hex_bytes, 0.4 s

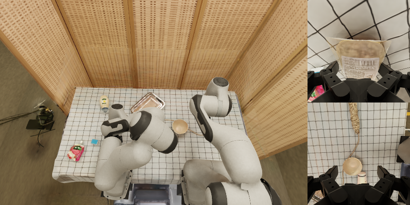R 319 962 483, 1 100 -3, -5 -3 -100, 85. L -272 1236 405, -22 90 -38, 88 1 -48, 85. Camera 1261, 2 86 51, 100 -2 0

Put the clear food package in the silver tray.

8008008008008008000038087FC7F88047F87FD005
